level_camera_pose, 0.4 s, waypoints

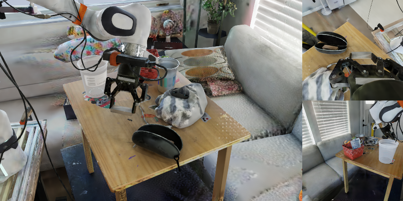R -95 572 747, -17 81 -55, -96 -1 29, 75. Camera 647, 0 58 81, 100 0 0
R476643437483581445404499529075

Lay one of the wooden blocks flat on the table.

R470653440483578440404500527050
